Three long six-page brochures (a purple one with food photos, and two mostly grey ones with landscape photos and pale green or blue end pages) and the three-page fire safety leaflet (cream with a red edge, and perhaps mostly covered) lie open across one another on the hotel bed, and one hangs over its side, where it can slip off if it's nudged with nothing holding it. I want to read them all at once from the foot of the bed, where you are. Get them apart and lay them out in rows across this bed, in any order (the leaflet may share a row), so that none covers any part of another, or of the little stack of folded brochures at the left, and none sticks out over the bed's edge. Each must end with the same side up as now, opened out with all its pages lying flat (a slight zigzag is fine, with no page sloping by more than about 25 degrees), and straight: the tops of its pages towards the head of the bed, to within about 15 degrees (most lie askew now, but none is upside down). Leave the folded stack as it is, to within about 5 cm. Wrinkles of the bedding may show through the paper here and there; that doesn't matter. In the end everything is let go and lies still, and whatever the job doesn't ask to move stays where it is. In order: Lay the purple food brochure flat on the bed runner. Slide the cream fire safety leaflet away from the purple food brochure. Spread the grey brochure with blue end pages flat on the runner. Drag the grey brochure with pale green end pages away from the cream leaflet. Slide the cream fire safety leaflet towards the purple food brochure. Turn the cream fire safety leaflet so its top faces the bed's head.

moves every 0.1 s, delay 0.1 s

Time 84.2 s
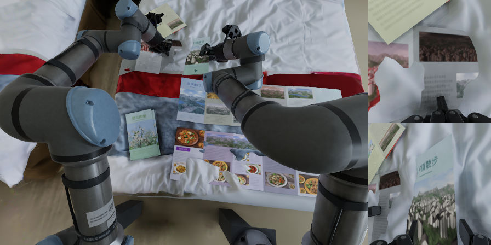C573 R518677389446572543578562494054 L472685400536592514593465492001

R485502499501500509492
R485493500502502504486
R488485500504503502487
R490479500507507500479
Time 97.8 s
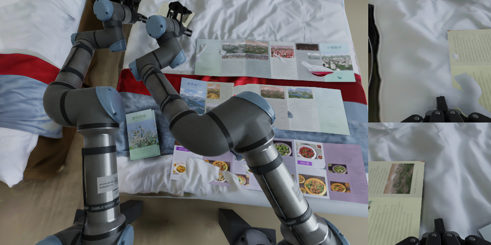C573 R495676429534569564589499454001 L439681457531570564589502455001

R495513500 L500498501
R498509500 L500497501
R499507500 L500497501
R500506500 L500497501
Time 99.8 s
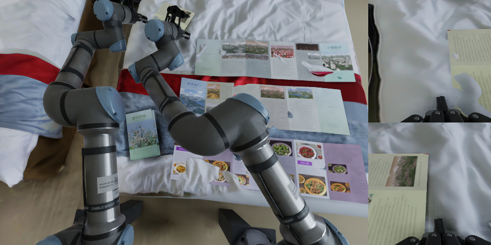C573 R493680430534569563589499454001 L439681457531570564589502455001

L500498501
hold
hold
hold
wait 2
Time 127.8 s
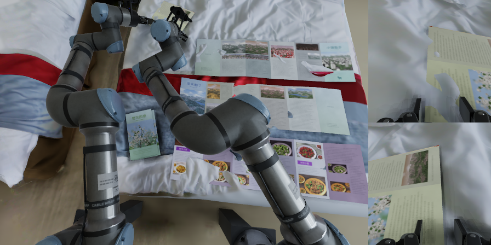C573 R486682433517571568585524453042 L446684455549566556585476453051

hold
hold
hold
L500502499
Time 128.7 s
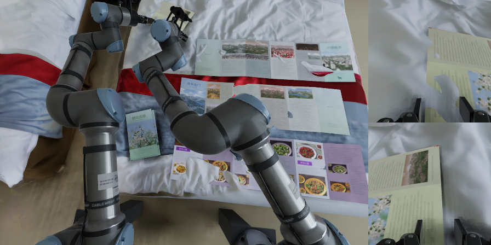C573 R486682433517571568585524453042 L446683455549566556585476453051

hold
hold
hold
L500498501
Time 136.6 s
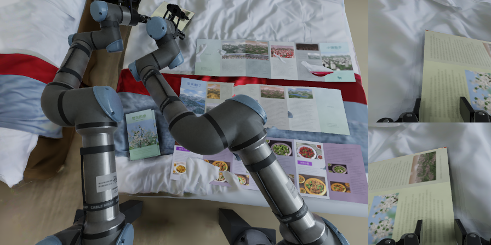C573 R483680433517572568585524453043 L447681452549566556585476454051

R497497478 L497498478
R497497477 L497498477
R497497476 L497498476
R496497475 L496498475
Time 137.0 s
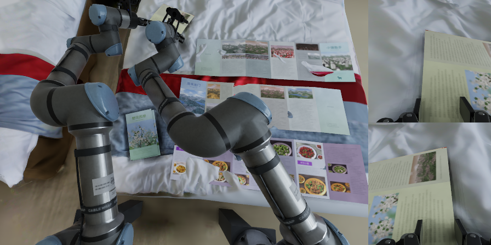C573 R482680428517572568585524453043 L447680447549566556585476454051

R497497480 L497499479
R497497480 L497499479
R497497479 L497499479
R497497478 L497499478
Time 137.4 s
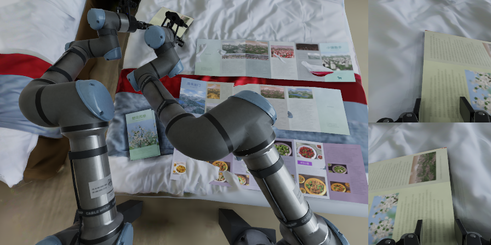C573 R482680422517572568585524453043 L446680442549566556585476454051

R496497477 L497498477
R497497480 L497498481
R497497480 L497498480499500500500
R497496479499499500500 L497497480
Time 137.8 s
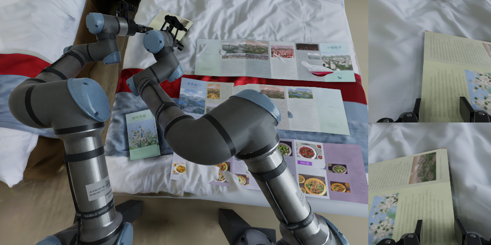C573 R481679417518572568585524453043 L446680437549566556585476454051

R497496478499499501500 L497497478498500501500
R497495477498500501500 L497497477
R497496481 L497497481498500501500
R496495480497500502500 L497497480497500502500
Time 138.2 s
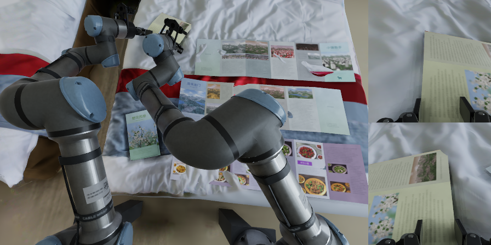C573 R481679412517572567585524453043 L445680431549567555585476454051

R496495480496500502500 L497496480496500502500
R496494478496500503500 L497496478495500503500
R496494477495500503500 L497496477495500503500
R497495480496500503500 L497496480496500502500
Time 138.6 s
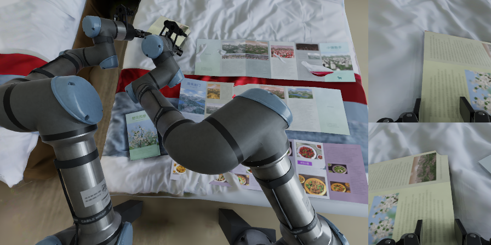C573 R480678407516574565584524452043 L444679427548570553586476455051

R497494480495500503500 L497496480495500503500
R498494481494500503500 L498495480494500503500
R497494480494499504500 L498495480493500504500
R498494481493499504500 L498495481493501504500
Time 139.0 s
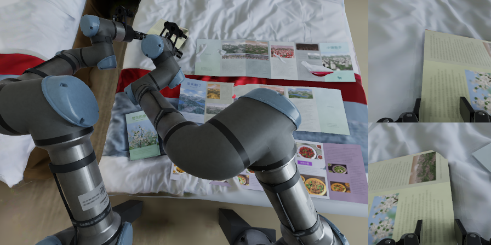C573 R479677402514578561584524451043 L444678421546574550586476456051

R498494482494500504500 L498495482494501504500
R498494485495500503500 L499496485495501503500
R499495487494500503500 L499496486495500503500
R499495488494500503500 L499496487494500503500
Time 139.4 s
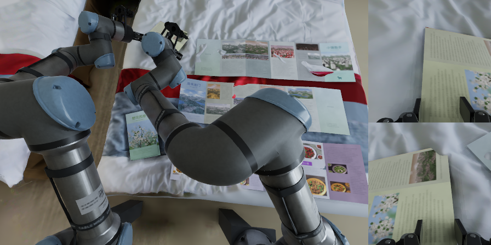C573 R479676398512581558583524450043 L443677417544577546587476457051

R499495488494500503500 L499496488494500503500
R499495489494500504500 L499497488494500503500
R499496489494500504500 L499497489494500503500
R499496490495500503500 L500497490494500503500
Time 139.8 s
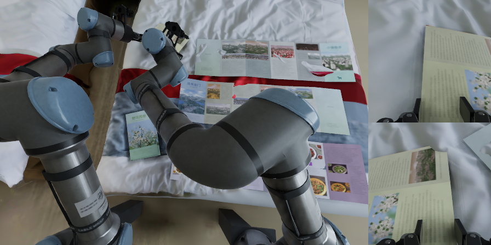C573 R479676395510584553583523449043 L443677414542580542588476458051

R500497493496500502500 L500498492496500502500
R500495492493500504500 L500496492493500504500
R500494491490500506500 L500494491490500506500
R501492494486500508500 L501493494487500508500
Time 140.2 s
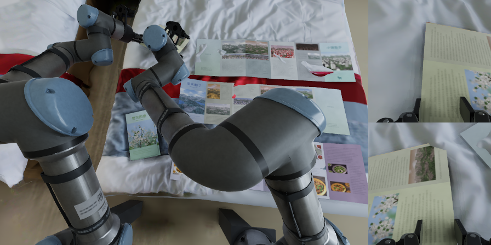C573 R479675393507587549582523448043 L443677412540583538588476459051

R501491498484500509500 L501492497484500509500
R501491500485500508500 L501493500486500508500
R502493502487500507500 L501495501487500507500
R502497502489500506500 L501498501489500506500
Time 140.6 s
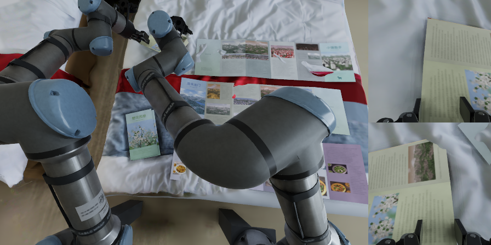C573 R479673392501592539581522445043 L443674411534590528590478462051

R502498502491500505500 L501498501491500505500
R501498502492500505500 L501498502492500504500
R501499502495500503500 L501499501494500503500
R501500501496500502500 L501500501496500502500
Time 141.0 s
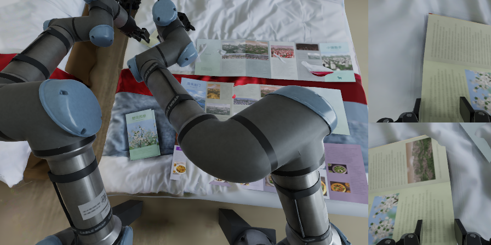C573 R479672392497595531579521443043 L443674411530593521591479464051

R500500501
hold
hold
hold
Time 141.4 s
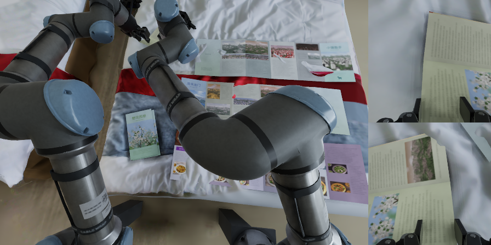C573 R479672393496596529579521442043 L444673412529594518591479464051

hold
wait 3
R502501499 L499500501
R504501498 L497500502
R507498496 L494498504
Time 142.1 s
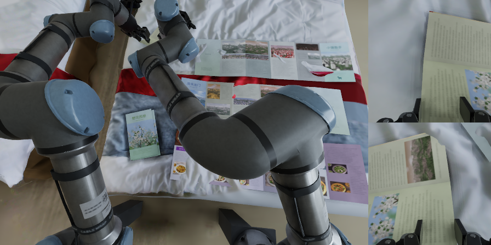C573 R479672393496596528579520442043 L444674412528594518591479464051

R509495495 L491495505
R508489495501498499500 L489492506
R505485496502496498500 L488490506
R502478495504491494500 L486484506
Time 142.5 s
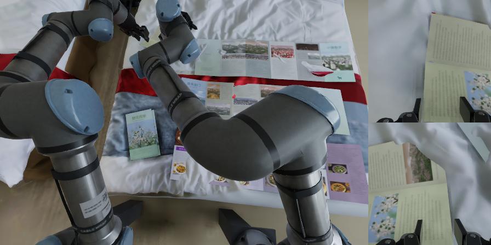C573 R481672392496596528580520443042 L442673413528594518591479464051

R499471494505486491500 L482479507
R494468493507479486505 L474472503500499498500
R491467493508473482505 L467466500500499496500
R488473493509467478508 L458462492500497494500
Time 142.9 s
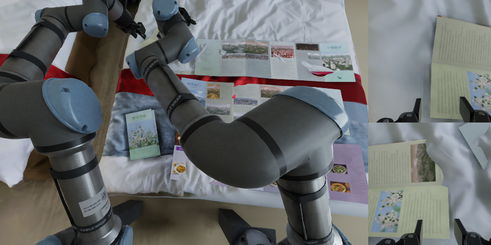C573 R481666390499595531586517453042 L438669414529594517591479464051

R486480495510463475508 L452460485500496492500
R484485496511461474505 L447462477499495490505
R483489497512460473505 L443465471498495489505
R483491497512459473500 L442465467498495488507
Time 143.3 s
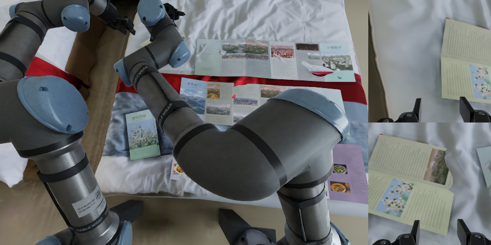C573 R477661389508591541599498485050 L426659410535592518590472468051

R482492498512459472500 L441466466498495488507
R482493498512459472505 L440466465498494488505
R482493498512459472500 L440466465498494488500
R482493497512459472506 L445469467499494488500
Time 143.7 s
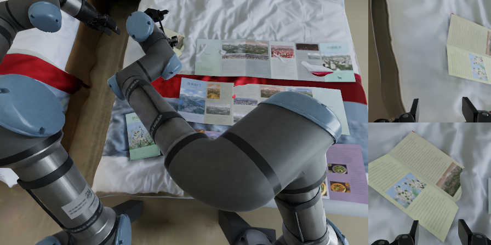C573 R473660389511585551597479514052 L414652403542589517589463472057

R482493497512458472506 L449471470499495489500
R483495498512459473500 L460477476499496491500
R484498498512460473500 L469482481499497494500
R488506500511462475500 L479487487500498496500
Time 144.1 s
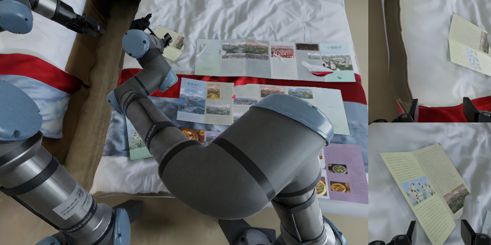C573 R468660388509577563579455543058 L402645396549585518586455476059

R491514501511464476500 L487492492
R495523502509468479500 L493495496
R499528503508472481500 L496497498
R500526503506479485500 L498498499
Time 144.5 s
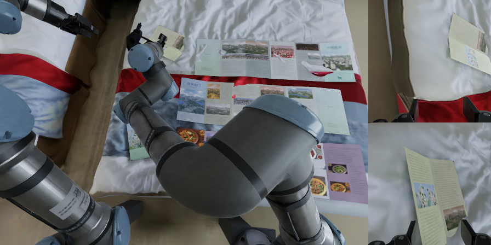C573 R466662389503570572552438558058 L398643393551584518585453477059

R502522503505484489500 L498498499
R503516502503490493500 L498498499
R502510501502494496500
R502506500501497497500
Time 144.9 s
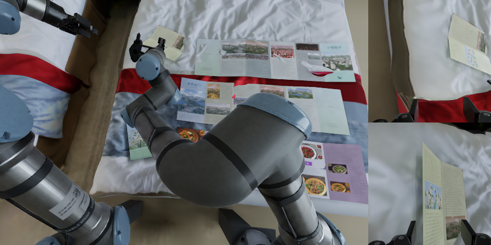C573 R465667390499566575536431562058 L398643393552584519585453477059

R502503499
R502502499
R502502499
R502501499
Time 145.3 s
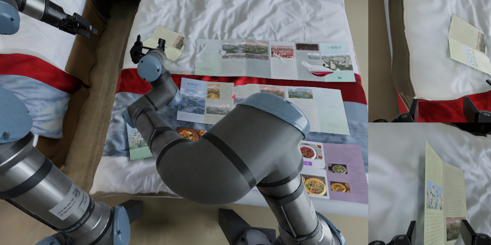C573 R466668390498566575534430563058 L397642393552584519585453477059

hold
hold
hold
hold
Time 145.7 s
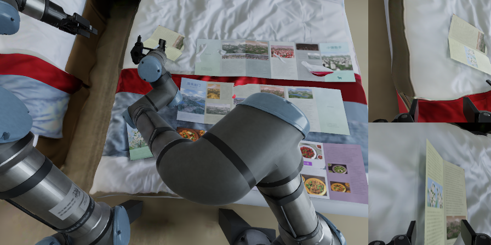C573 R466668390499566575534429562058 L397642393552584519585453477059

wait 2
R502502501503495506500 L503502502
R506505502506490511500 L505503503
R509512506506490511492 L512506507500501501500
R512519510505492508492 L518509510500502502500
R512522513503495505486 L527513515500503503507
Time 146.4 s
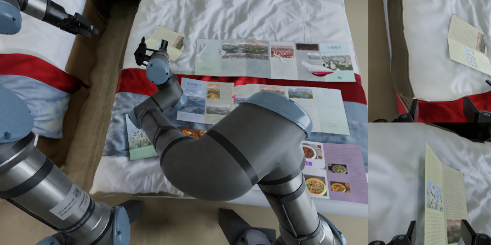C573 R467669390490563577535430562058 L399643394551584519585453477059

R512523515502497502486 L534516519500504503507
R511519514501498501486 L544521524500505504512
R509514513500499500487 L551524527500506505512
R508505511500500500482 L557527530500506506513
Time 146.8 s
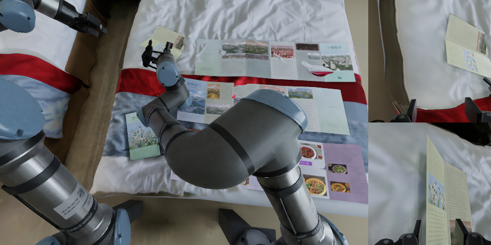C573 R470674393486561578535429562045 L407646398550585517586455474065

R506496509500500500483 L561528532500507506510
R505490508500500500477 L562529533500507506512
R505487507500500500478 L563529534500507506510
R505486507500500500475 L559528532500506506511
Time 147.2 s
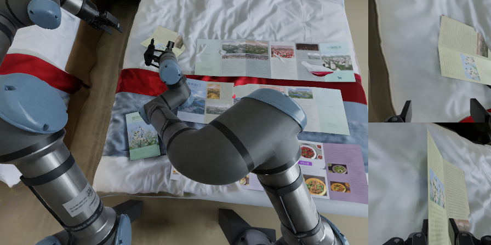C573 R471675395486561578535429562028 L421653406546587514586459470075

R504484508500500500476 L555526529500506505509
R503488506499500501483 L547523525500505504508
R502491505498500501485 L540519521500504504506
R502493503499500501495 L531515516500503503500
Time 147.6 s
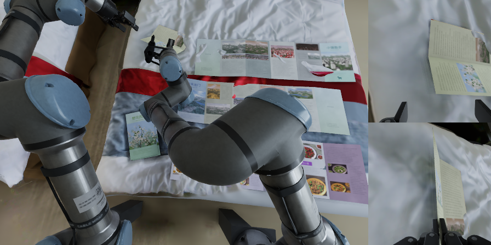C573 R472672397486562578535430562004 L434659413543589512586463465084

R501495502 L523512512500503502500
R501496502 L515508507
R500497501 L509505504
R500498501 L504503502
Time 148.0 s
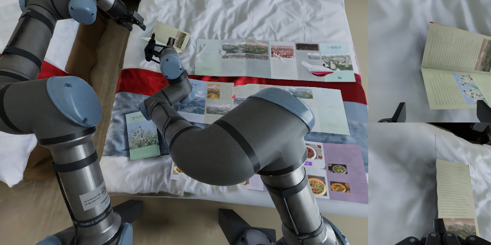C573 R472671397485562577535430563002 L440662416542590511586465463087

L502502501
hold
hold
hold
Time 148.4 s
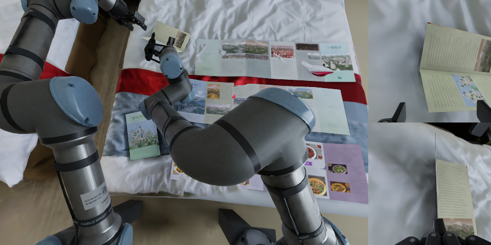C573 R472671397485562577535431563002 L441662417541590511586465463087

hold
hold
hold
hold
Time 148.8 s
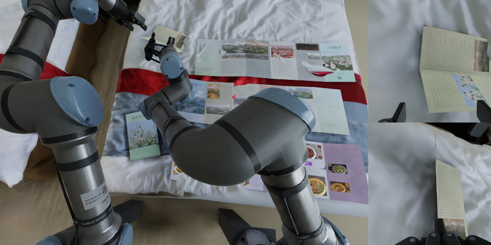C573 R472671397485562577535431563002 L441662417541590511586465463087

hold
hold
R501499498 L502502500
R501498496499500499498 L505504501501500501500
R500496489 L512510502501501502500
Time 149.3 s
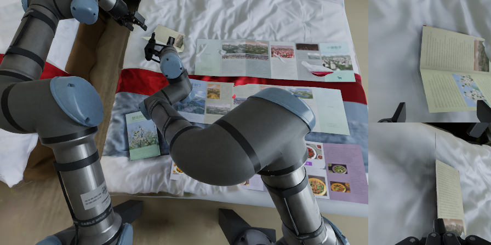C573 R473671398485562577535430562002 L441662417541590511586465463087

R499494483 L519515503500502503500
R498495475499499500498 L526521503500503503500
R498496469 L532524504500504504500
R497497464500498500498 L534527504500505504500
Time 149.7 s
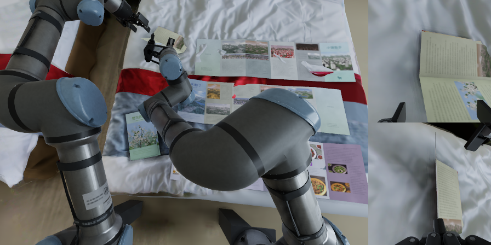C573 R472669394486562577535431563002 L445666417540591510586467461087

R497498461 L536530504500505504500
R497500460500498500498 L532531503500504503500
R497500459 L527530502500503503500
R497502462500498500498 L520527500
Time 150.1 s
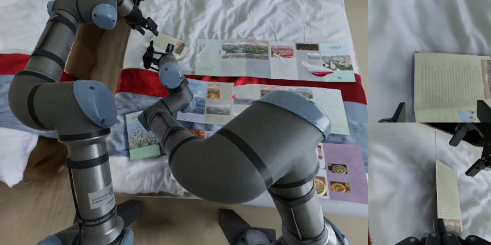C573 R472669385484562577534431563002 L453673418537592509585470458087

R497504464 L515524499
R498506471 L510519498
R498507476 L507517498
R499507483 L505514498
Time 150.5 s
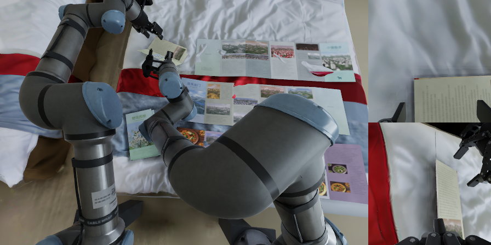C573 R471669377483562576533430564002 L457678418536593509585471457087

R499506488 L503511498
R499504493 L502507498
R499503496 L501505499
R499502497 L501503499
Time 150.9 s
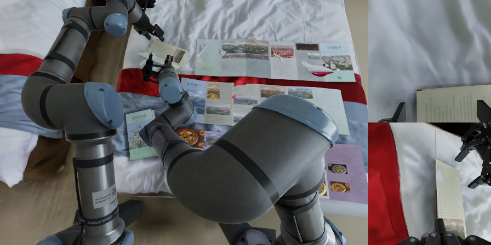C573 R471671374483562577533430564002 L458681418536593509585471457087

R500502498 L501502499
R500501499
hold
hold
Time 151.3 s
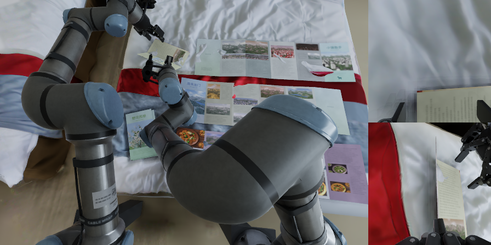C573 R471671373483562577533430564002 L458681418536593509585471457087

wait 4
L501500501
L502500501500500499500
L504502503499500497500
L506504504499500496500
L508505504499500495500
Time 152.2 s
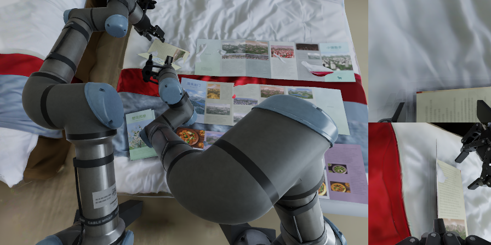C573 R471671373483562576533431564002 L459682417537593508585470457087

L509505503498500496500
L508504503499500497500
L507503502
L505502501
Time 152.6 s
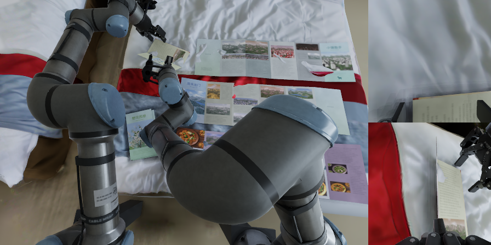C573 R471671373483562576533431564002 L461683418540592507584467457087

L504501501
L502500500
hold
hold
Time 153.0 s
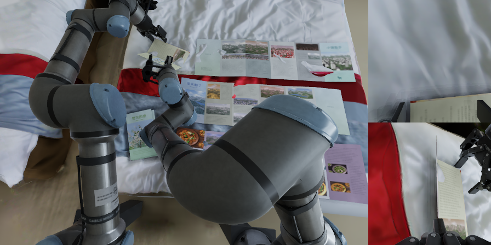C573 R471671373483562576533431564002 L462683418540591507584466457087

hold
L501500500
hold
hold
L501500500
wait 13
L500500500
hold
hold
L501500499
hold
L501501499
L500502499
L500502500
L500502500
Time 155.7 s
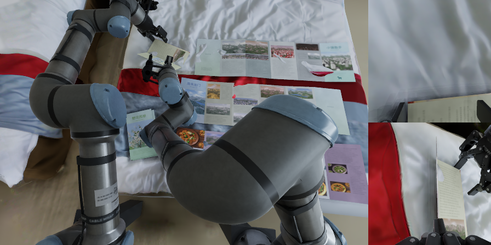C573 R471671373483562576533431564002 L463684418540591507584466457087

L501503500
L501503499
L502503499
L503503498
L503502497
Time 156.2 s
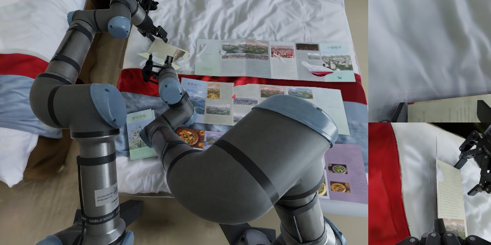C573 R471671373483562576533431564002 L463684418540591507584466457087

L504502497
L504502497
L503502497
L503502497
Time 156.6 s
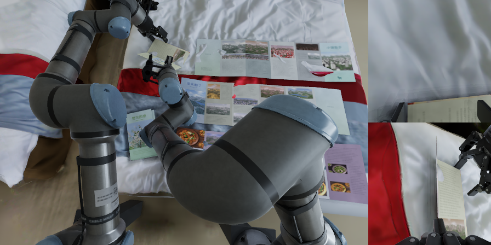C573 R471671373483562576533431564002 L463684418540591508584467457087

L503502497
L503502497
L502502497
L502502498
L502502498
L502502498
L502502498
L501502498
L501502498
L501502498
L501502498
L501502499
L501502499
L501501499
L501500499
L502500498
L502500498
L503500498
L504500497
L503500497
L503500498
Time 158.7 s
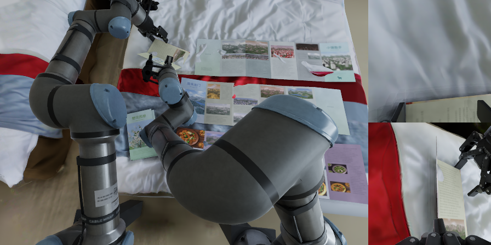C573 R471671373483562576533431564002 L463684418540591507584467457087

L502501498
L502501498
L502501498
L502501498
L502501498
L502501498
L502501498
L502501499
L502501499
L502501498
L502500498
L502499498
L502499498
L503499498
L503499498
L503499498
L503499498
L502499498
L502499498
L502500498
L502500498
L502500498
L502500498
L502499498
L502499498
L502499498
R500498500 L502500498
R500496500 L502500499
R500492500 L502500499
R500488500 L502500499
R500482501 L502499499
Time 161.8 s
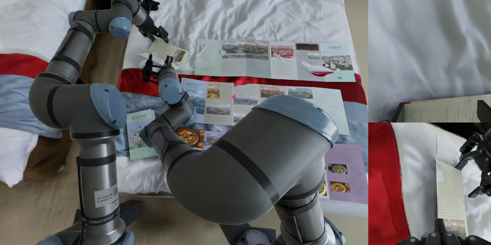C573 R471671373483563576533431564002 L464684418540591507584467457087

R500478502
R500475504
R501473506
R502471508
